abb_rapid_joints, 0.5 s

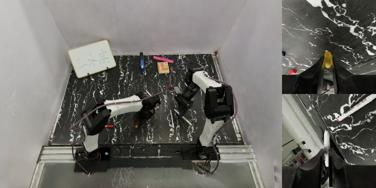R joints 7 108 78 -90 -35 -45, 198 -201 107, -47 52 -71, 47 -53 -70, 9. L joints -57 110 78 -59 -2 -11, 166 41 36, 2 2 -100, -71 -70 -3, 13. Camera -170 0 954, 51 3 -86, 0 -100 -3
T_ROB_R: MoveAbsJ [6.9,108.4,78.0,-90.1,-35.5,-44.8], vmax, fine, tool0;
T_ROB_R: g_MoveTo 8.9;
T_ROB_L: MoveAbsJ [-57.5,109.7,77.6,-59.0,-1.7,-11.5], vmax, fine, tool0;
T_ROB_L: g_MoveTo 12.6;

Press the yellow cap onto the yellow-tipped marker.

T_ROB_R: MoveAbsJ [23.9,110.4,82.2,-79.9,-42.1,-24.8], vmax, fine, tool0;
T_ROB_R: g_MoveTo 0.0;
T_ROB_L: MoveAbsJ [-53.5,83.5,55.6,-39.9,-12.0,40.9], vmax, fine, tool0;
T_ROB_L: g_MoveTo 0.0;
